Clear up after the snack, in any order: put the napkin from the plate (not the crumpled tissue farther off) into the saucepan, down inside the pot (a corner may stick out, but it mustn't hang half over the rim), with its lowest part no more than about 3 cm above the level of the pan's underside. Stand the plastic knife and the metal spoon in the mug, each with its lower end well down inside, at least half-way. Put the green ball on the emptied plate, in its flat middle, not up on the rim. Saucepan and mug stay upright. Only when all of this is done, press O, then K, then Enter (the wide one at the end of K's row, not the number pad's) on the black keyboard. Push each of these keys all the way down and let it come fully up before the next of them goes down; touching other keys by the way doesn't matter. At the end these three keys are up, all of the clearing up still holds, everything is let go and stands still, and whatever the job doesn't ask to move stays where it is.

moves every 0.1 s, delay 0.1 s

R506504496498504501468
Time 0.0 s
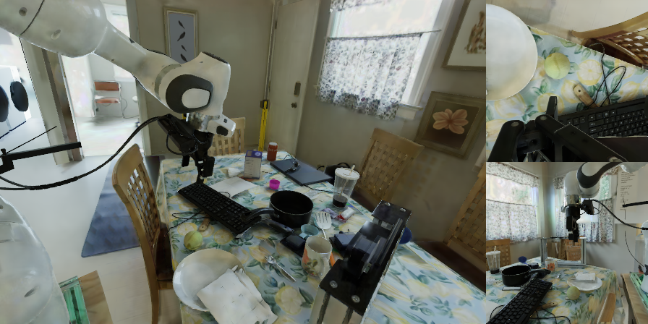C524 R469589407479597514436476573088e413492307

R511507491496507501468
R521513483493514502472
R529517477490518503482
R536517471488521503491
R539515469487523503500
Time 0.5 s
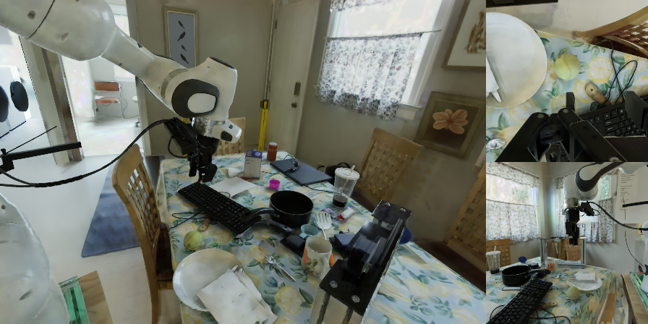C524 R476593402479597511449479583057e416491309

R540509468486523504500
R540504469486524504500
R541501470486524504500
R541499470486524504500
R542498470485524505500
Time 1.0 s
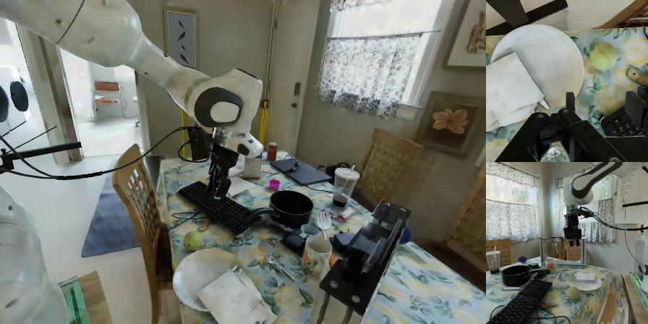C524 R490597391477597504476491597057e421492313

R542498470485524505500
R542499471485524505500
R541501471485524505500
R539505472485523505500
R538507473485523505500
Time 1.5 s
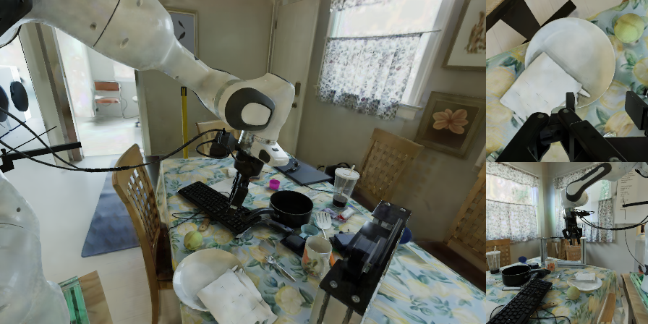C524 R505598379471596496509507599057e431493318

R535512475485524505500
R534515477485524505500
R531519479485524505500
R529522480485524505500
R527527481485523505500
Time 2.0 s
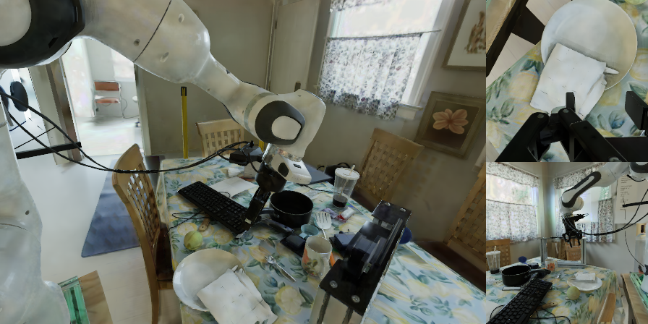C524 R515605372465593493535520592057e441496323

R525530482485523505500
R523535484485523505500
R521538485485524505500
R519541487485524505500
R518542489486524505500
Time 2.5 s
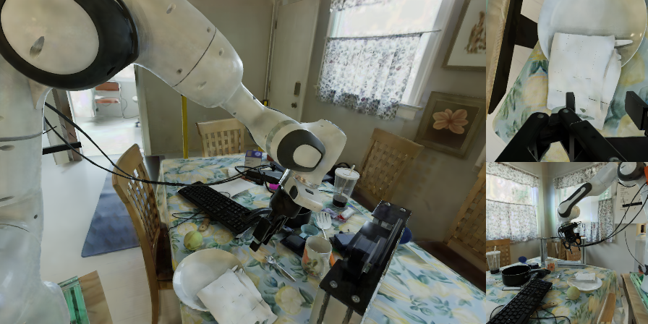C524 R522618365457590489557536573057e453502329

R514530494490518504500
R514528497492516503500
R513524499493515503500
R512523500493515502500
R511519500495513502500
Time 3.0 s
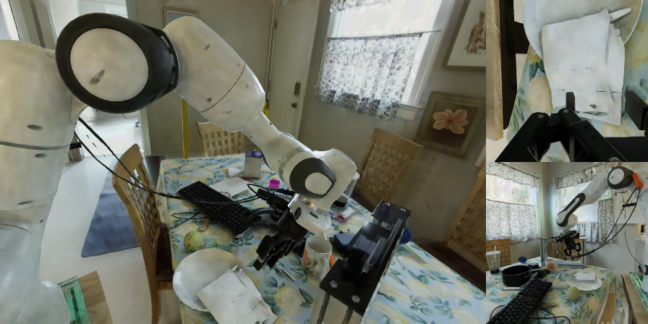C524 R525631362452587487568547556057e462509333

R509517501496510502500
R508514502498507501500
R507512502499506501500
R506511503499505500500
R506510503499505500500
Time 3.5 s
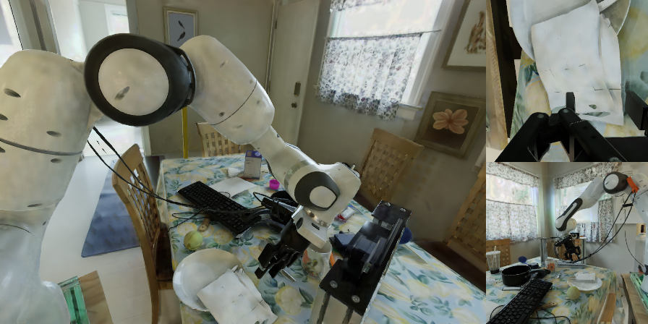C524 R526637361449585487571550549057e466513335

R506510503499505500500
R506510503500504500500
R506509503500504500500
R506506503500504500500
R505503503500503500500
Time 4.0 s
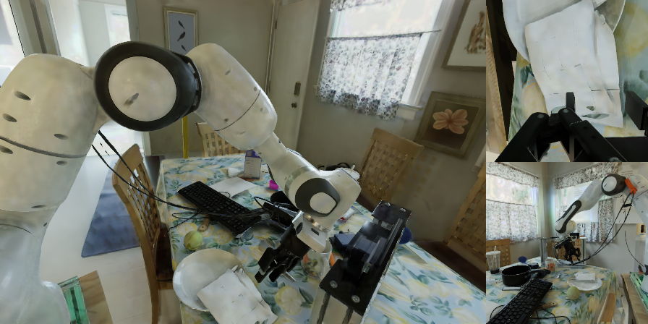C524 R526640361449585487572551547057e468514336

R505501503501503499500
R505500503
R504500503
R503500502
R502500502
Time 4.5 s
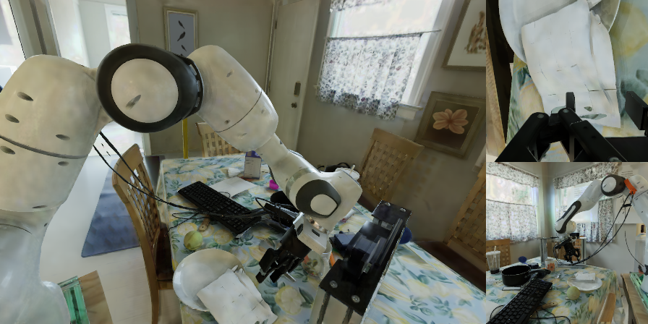C524 R527640361449585489573550546057e468515336

hold
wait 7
R497510501
R495520501
R488532500
R482540499
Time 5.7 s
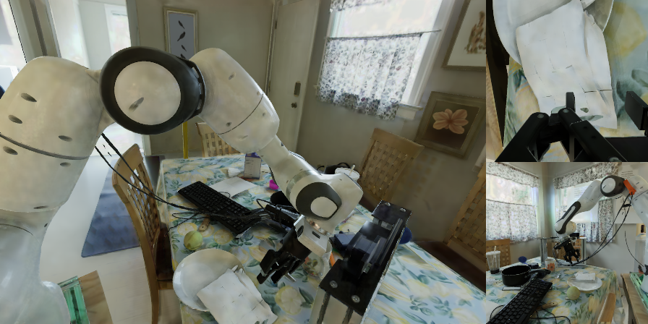C524 R528644362449586489574549545057e469516337

R478537498
R478531498
R480521498
R483515498
R486508498
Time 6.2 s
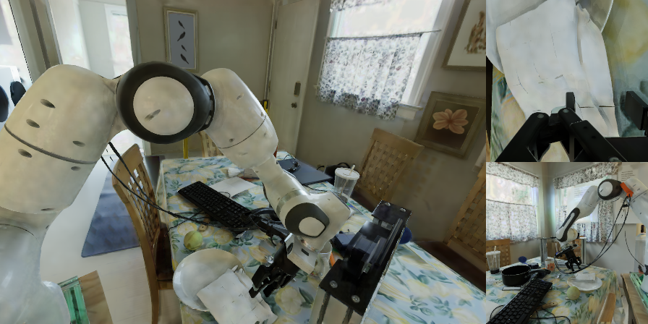C524 R523656361449585489574550544057e471519339

R489503499
R491500500501498500460
R492499500501498500460
R492499500501498500460
R492499500501498500460
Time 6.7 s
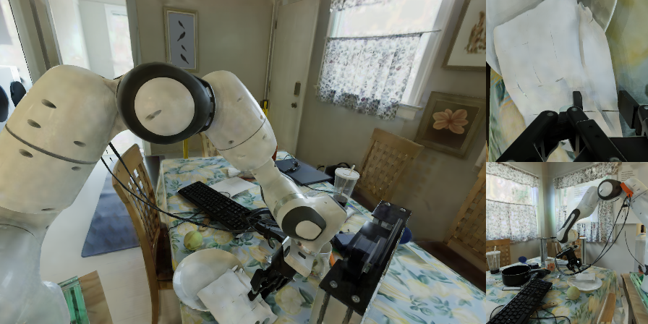C524 R522657361449585489574550544029e471519339

R493499500501498500467
R494497499501499500476
R496496499501499500486
R498495499501499500492
R499496499500500500492
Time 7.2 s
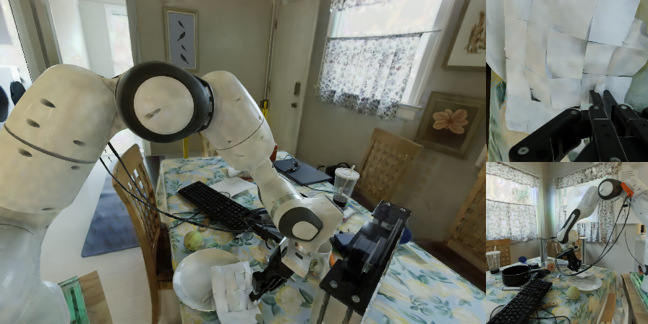C524 R520657361449585488574550546009e471519339

R500497499500500500492
hold
hold
hold
hold
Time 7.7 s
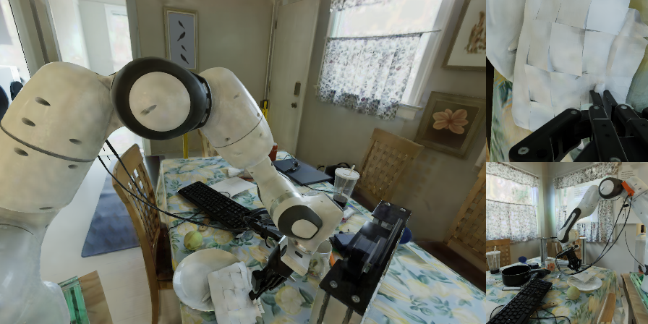C524 R520656361449585489574550546009e470518339

R498489498
R495478496
R490456493
R485438489
R483424490499499500492
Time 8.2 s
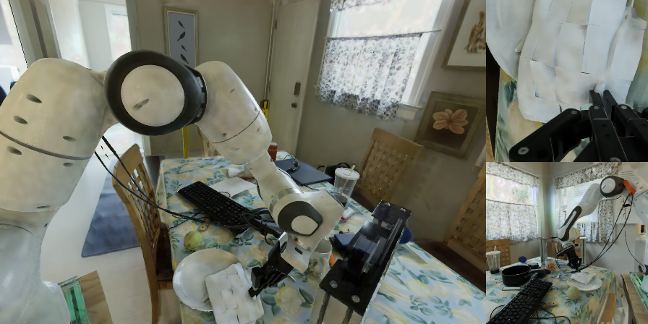C524 R519647361449585490574549546009e465512336

R484417491499498498492
R493422507499494494492
R501429521500492490492
R510449531500491488492
R514466536499490488492
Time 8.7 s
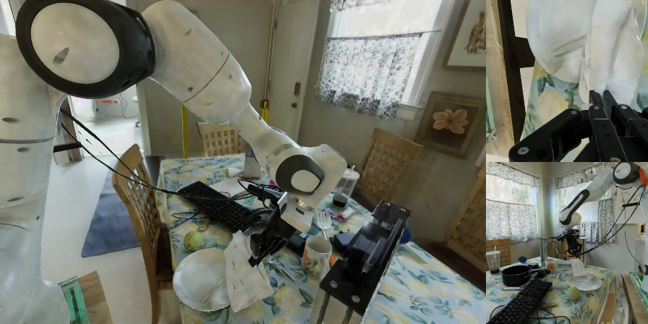C524 R518621367458590491573540555009e453503330

R520479536499491488492
R520490526498494491492
R525493528499494490492
R529493531499494489492
R534492537500492488492
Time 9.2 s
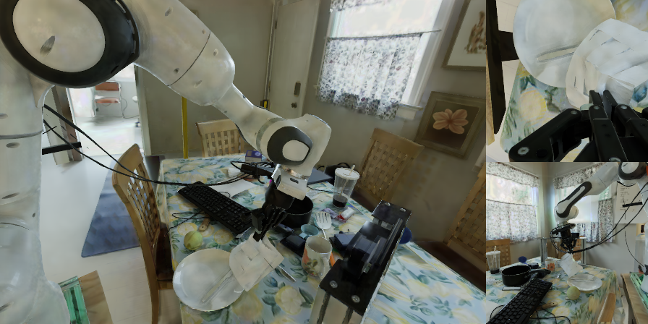C524 R522616377469595490572530563009e449501331

R528495531499494491492
R529496533499493490492
R532497535499493490492
R536496540500492488492
R530497533499493491492
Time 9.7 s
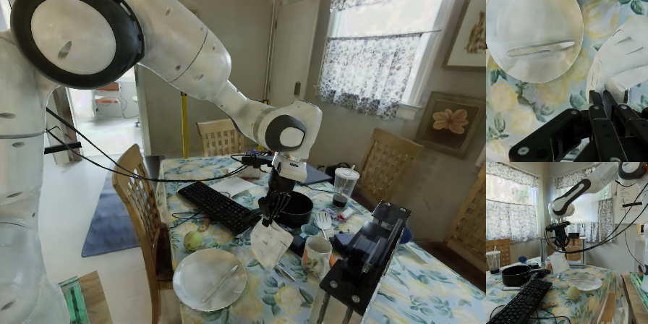C524 R530612391483598491568518571009e449502334

R530497535500493490492
R532497537500492490492
R535495542501491488492
R530497533500493491492
R530497535500492491492
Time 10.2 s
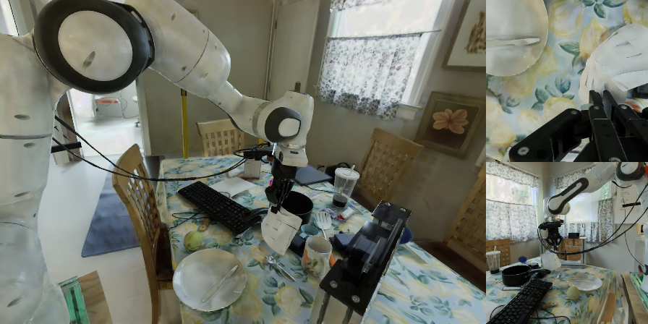C524 R537609402495600493563509577009e450503337

R532497537500491490492
R536496543500490488492
R530498535500492490492
R530498537500492490492
R532498539501491490492
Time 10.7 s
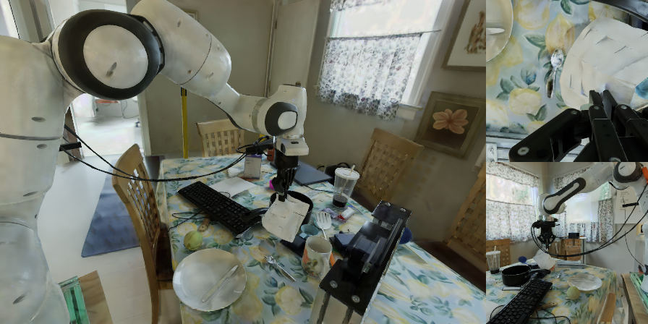C524 R544606413507600496556499583009e452506341

R535496543501490488492
R529498535500492491492
R529498537500492491492
R531498540500491490492
R535496545501490488492
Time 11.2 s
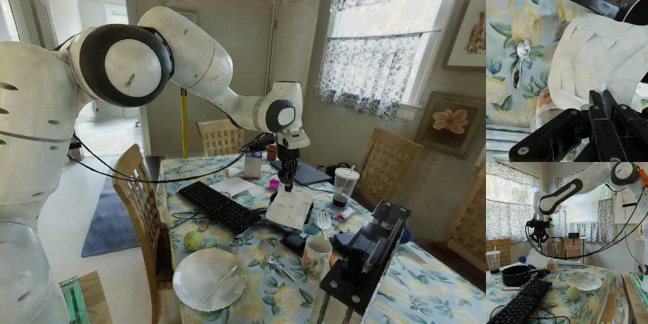C524 R551603425518598501547491588009e454509345

R529499537500492490492
R529499538501492490492
R531498540501491489492
R535496545501490488492
R529499537500492490492
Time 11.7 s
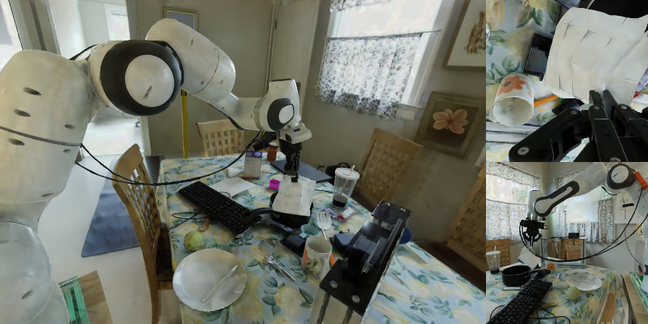C524 R559600438530595507536482591009e456514350

R529499539500492490492
R529499539501492490492
R530498539501492490492
R528499536501493490492
R523502528500495492492
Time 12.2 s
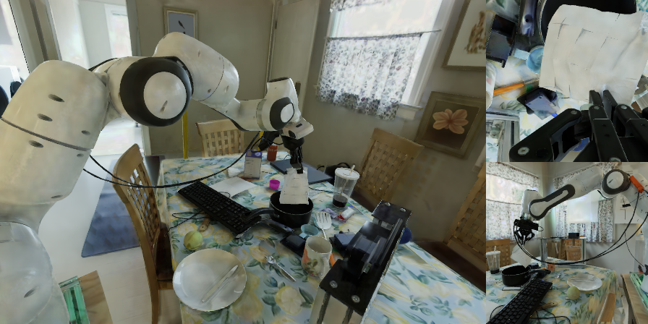C524 R565597450538591513526476594009e459519355

R521503524499495493492
R519503521499496494492
R518502520499496494492
R517503518499497495492
R515503517499497495492
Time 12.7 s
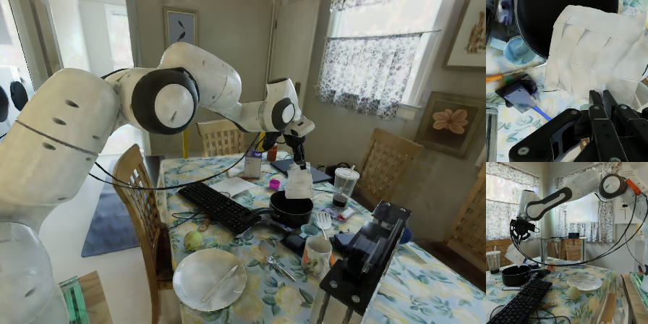C524 R569595455542589516520473594009e461523357

R515504516499497495492
R514504516499497495492
R514504515499497495492
R512505513499498496492
R511506510498498497492
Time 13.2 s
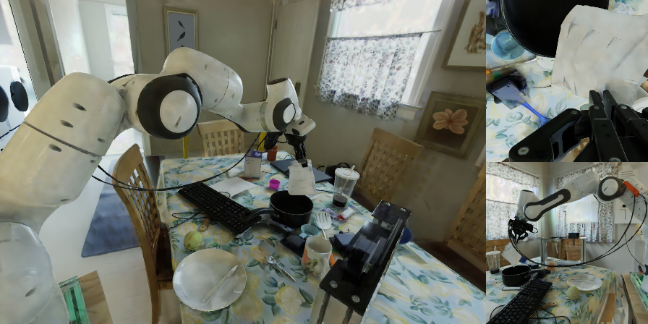C524 R571595458545588518517471594009e462525359

R509506508498499497492
R509506507498499497492
R508506506498499498492
R508506506
R507506505
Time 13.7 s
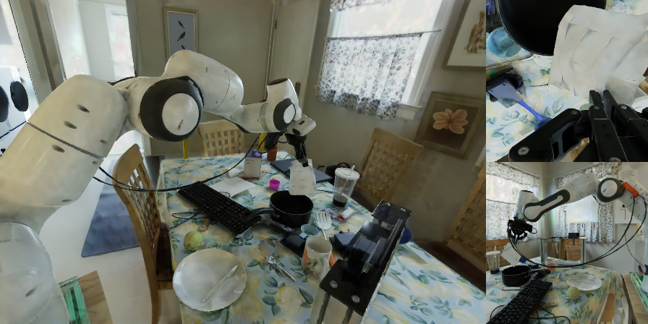C524 R572596460546587518515472595009e462527360

R505504503
R503501501
R501498500
R500497498
R499497497
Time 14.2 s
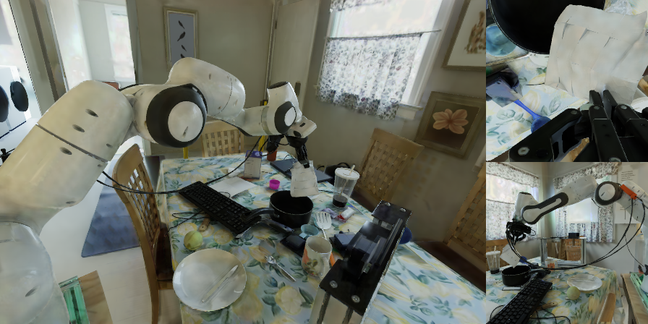C524 R574596461547587518515472595009e463530361

R498499497
R498500498
R497501498
R498500498
R498500499
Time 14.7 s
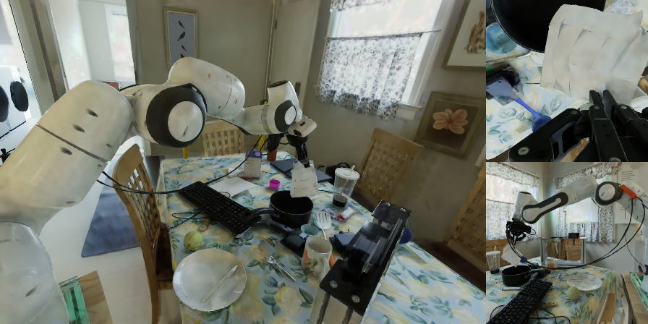C524 R574596461546587518515473595009e463530361

R498500498
R498500499
R498500499
R498500499
R498500499
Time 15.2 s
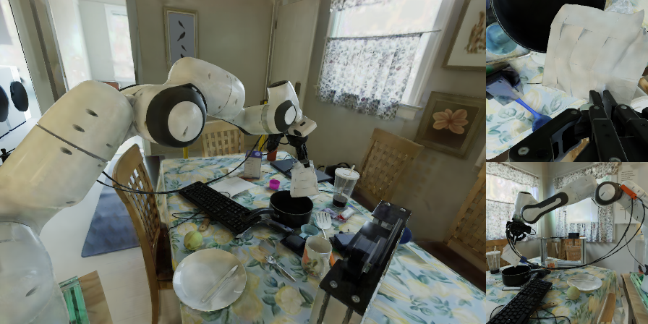C524 R574596461546587518515473595009e463530361

R498500498
R498500498
R498500498
R498500499
hold
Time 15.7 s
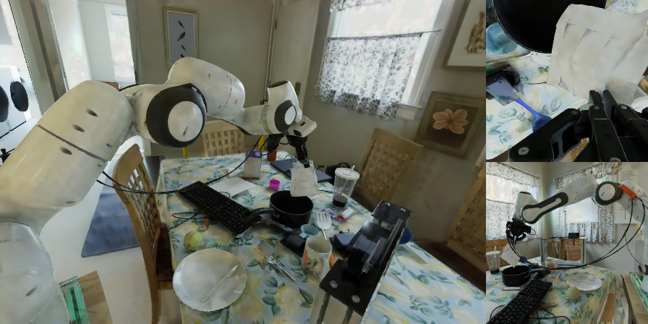C524 R574596461546587517515473595009e463530361

hold
hold
hold
hold
hold
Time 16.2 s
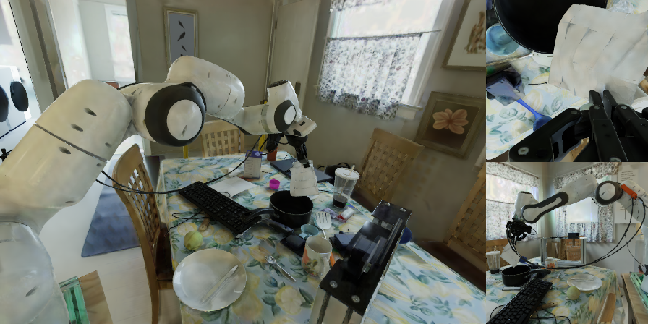C524 R573596460546587517515473595009e463529361

hold
hold
hold
hold
hold
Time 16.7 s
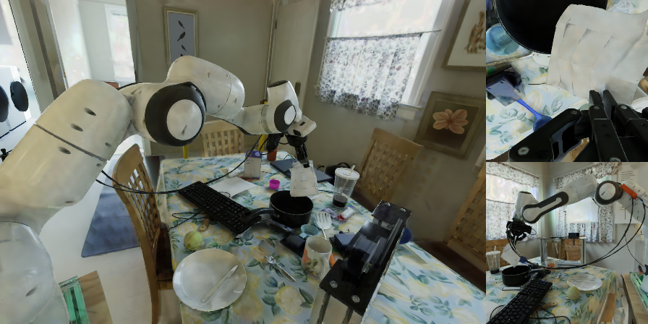C524 R573596460546587517515473595009e463529361

hold
hold
hold
hold
hold
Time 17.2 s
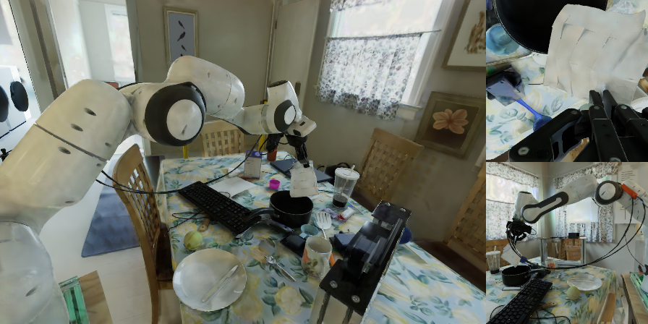C524 R573596460546587517515473595009e463529361

hold
hold
hold
hold
hold
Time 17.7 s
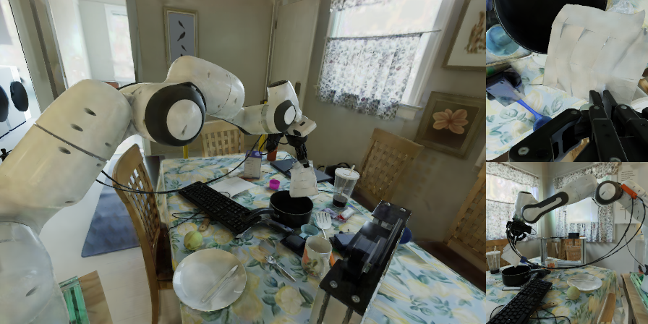C524 R573596460546587517515473595009e463529361

hold
hold
hold
hold
hold
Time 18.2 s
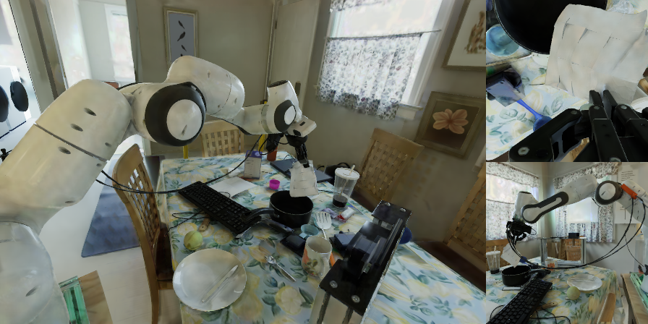C524 R573596460546587517515473595009e463529361

hold
hold
hold
hold
hold
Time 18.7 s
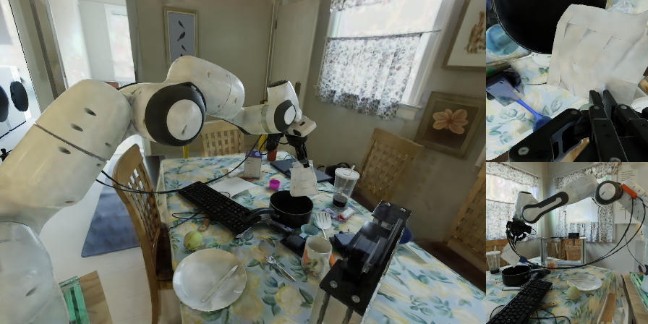C524 R573596460546587518515473595009e463529361

hold
hold
hold
hold
hold
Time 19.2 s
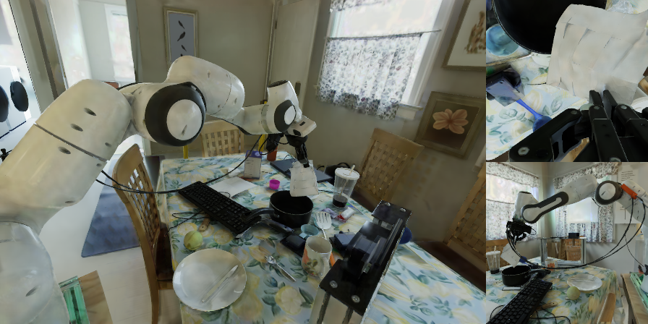C524 R573596460546587518515473595009e463529361

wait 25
R492507494
R484514488
R475526482
R468533476
R468527476
R472529477
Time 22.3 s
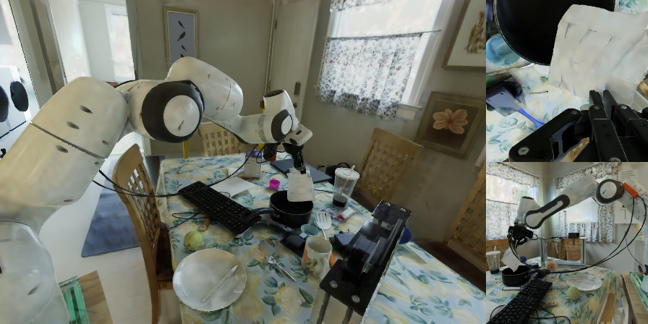C524 R569606459546587519514471595009e462527361

R477532480
R482529483
R485534486
R487538490
R489534492
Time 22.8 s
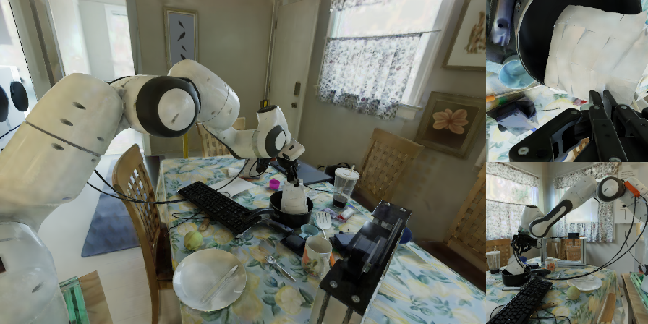C524 R565618455545587519515472595009e460527361

R492539497
R494543501
R496535502
R499534506
R501529509
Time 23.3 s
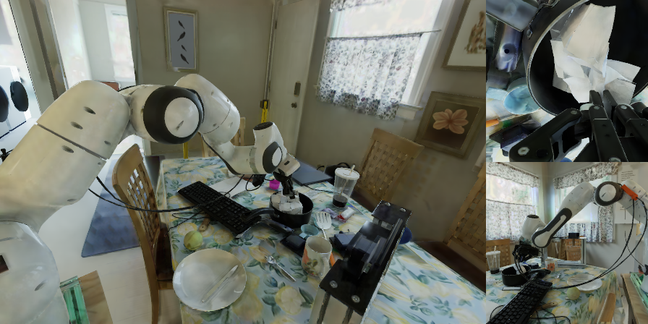C524 R563633455545588518515472595009e461531364

R504525512
R504519511
R505517511
R505514510
R504513509
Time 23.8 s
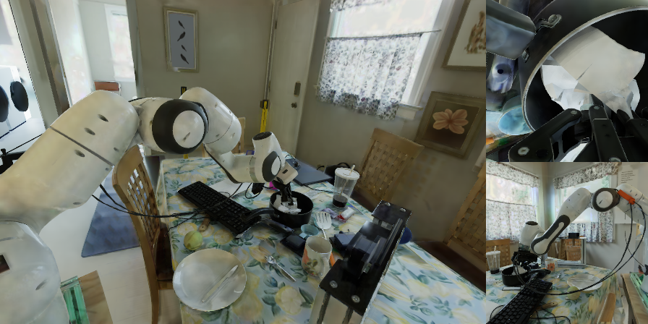C524 R564641458545588518515473595009e463538367

R504511508
R503510508
R503509507
R503509507
R502509506
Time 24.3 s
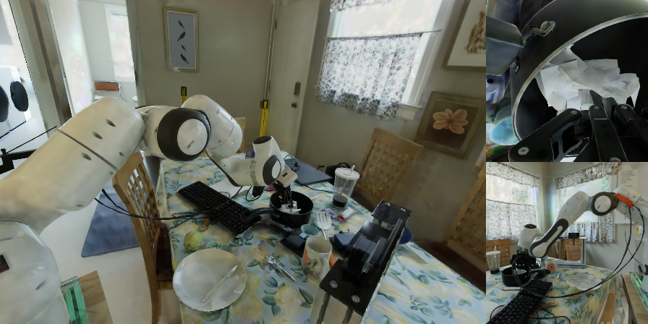C524 R564644460545587518515472595009e464541369

R502507505500501498532
R501505503500501499532
R500503502499501499530
R500502501499501499521
R500501501499501499512
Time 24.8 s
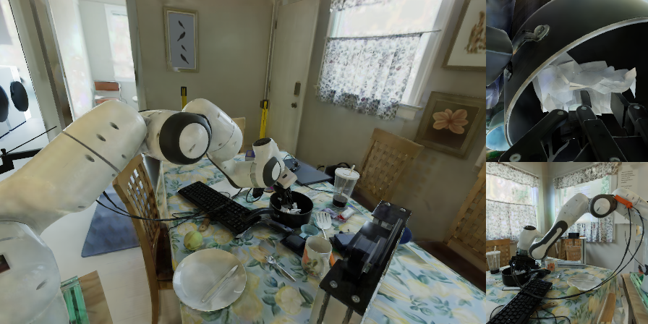C524 R565645461546587519515472595037e464543369

R500502500
R499503499
R500502499
R500502498
R500501498
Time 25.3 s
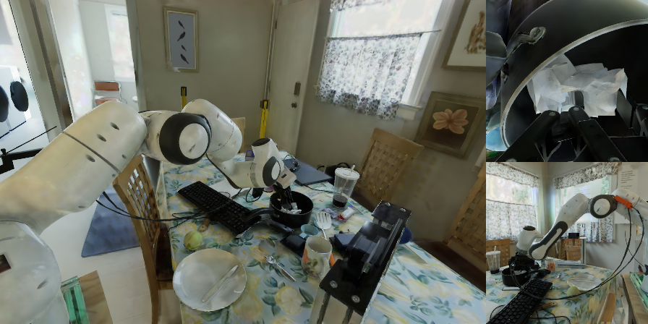C524 R565646462547587518515472595041e464544370

R500501498
hold
hold
hold
hold
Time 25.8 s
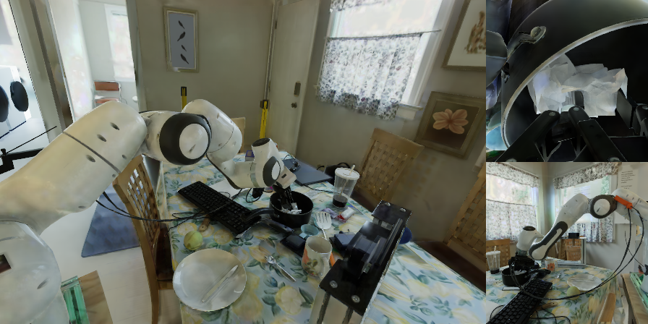C524 R565646461547587518515472595041e464544370

hold
hold
hold
R494489498
R489477496
R481456493
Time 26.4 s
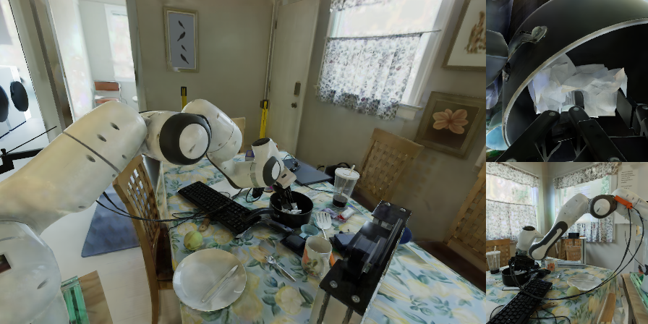C524 R565645462547587518515473595041e463542369

R473437488
R471426478500502502500
R471423468499504504500
R474447454499507506500
R476472444499509508500
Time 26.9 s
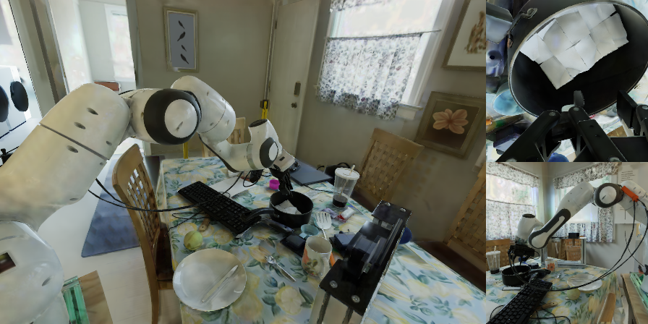C524 R561624458547587515518473595041e458530365

R478495440499510509500
R480504452500507508500
R480505455501507508500
R480501454501508509500
R480498450501510509500
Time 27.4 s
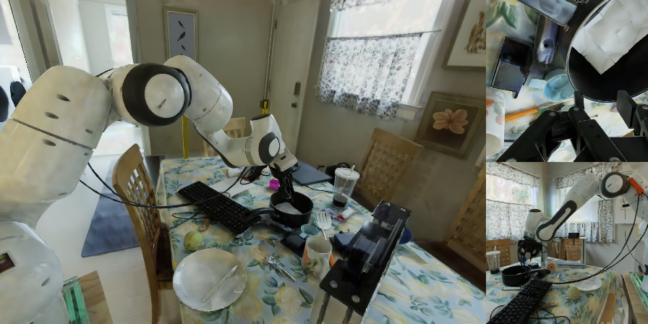C524 R559625439542591506532479592041e455520358

R482495459502508508500
R482494458502508508500
R481494456502509508500
R480495451502510509500
R481494461502508508500
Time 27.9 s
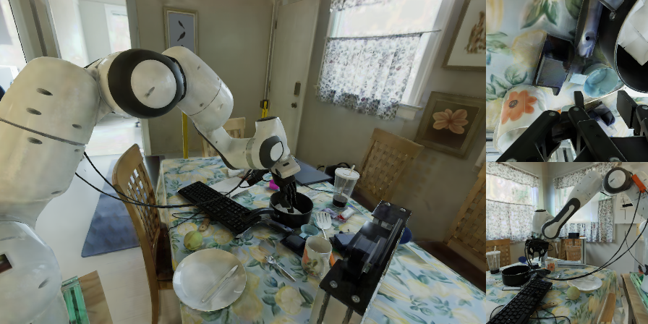C524 R557627423535594499544484588041e454515353

R481495460502508508500
R481496458502509508500
R480498454502510509500
R482497463503508507500
R482500463503508507500
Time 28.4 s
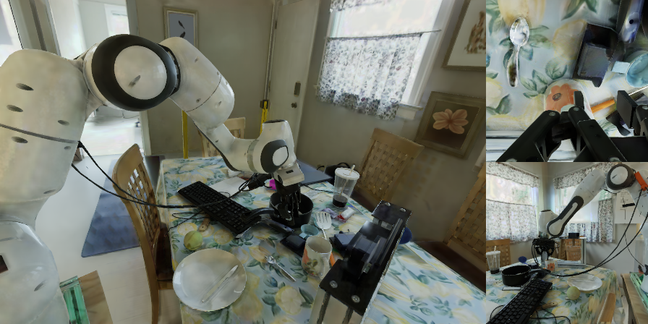C524 R555628408528596494555489583041e454512349

R481503461503509508500
R481506457502510509500
R483503466503508507500
R484508468503508507500
R483514470503509507500
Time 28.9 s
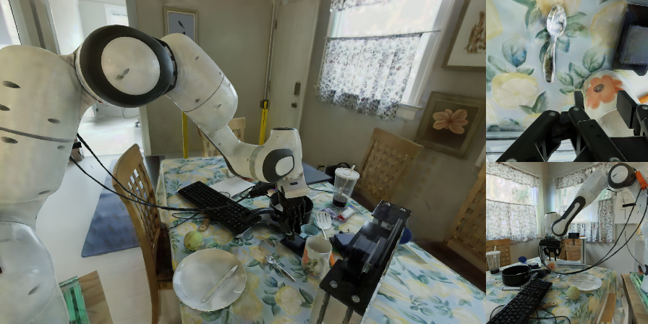C524 R554633395520597490564495577041e455510345

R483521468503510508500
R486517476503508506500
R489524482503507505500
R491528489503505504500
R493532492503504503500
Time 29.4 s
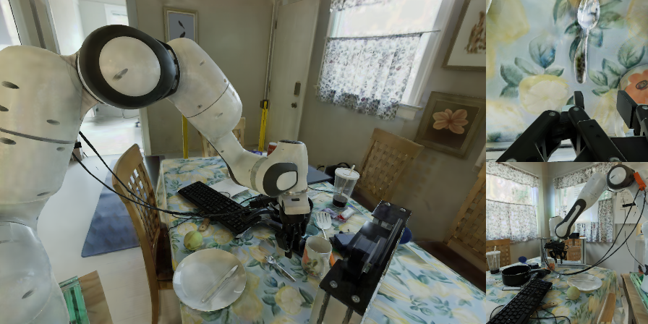C524 R550641385512598487572501570041e457511345

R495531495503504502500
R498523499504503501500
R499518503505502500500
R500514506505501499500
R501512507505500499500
